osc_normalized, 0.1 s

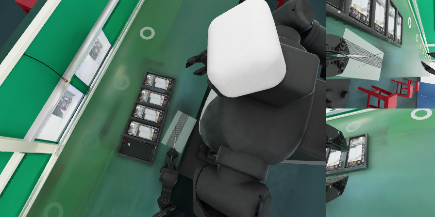R 198 -235 151, 50 14 -85, -87 7 -50, 48. L 127 167 37, 16 -89 -44, -98 -18 0, 3. Camera 165 212 959, 10 -24 -97, -92 -39 0

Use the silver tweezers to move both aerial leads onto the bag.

[0.000, 0.000, 0.000, 0.000, 0.000, 0.000, -0.06, 0.003, -0.003, 0.003, 0.000, 0.000, 0.000, 1.00]
